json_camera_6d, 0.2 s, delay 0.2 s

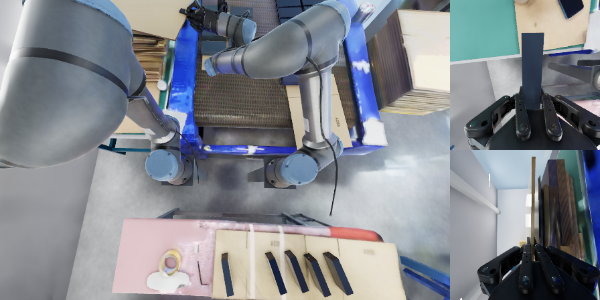R -181 -590 627, -93 -36 9, 0 25 97, 6. L -691 -35 568, 0 21 98, 99 12 -2, 35. Camera 911, 0 -22 -98
{"right": {"position": [-0.181, -0.590, 0.627], "rotation": [0.370, -0.900, 0.229, 0.000, 0.247, 0.969], "gripper": 0.006}, "left": {"position": [-0.691, -0.035, 0.568], "rotation": [0.118, -0.970, 0.213, 0.993, 0.116, -0.025], "gripper": 0.035}}

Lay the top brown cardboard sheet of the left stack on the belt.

{"right": {"position": [-0.059, -0.556, 0.597], "rotation": [0.708, -0.687, 0.164, -0.002, 0.231, 0.973], "gripper": 0.000}, "left": {"position": [-0.691, -0.035, 0.568], "rotation": [0.118, -0.970, 0.213, 0.993, 0.116, -0.025], "gripper": 0.000}}
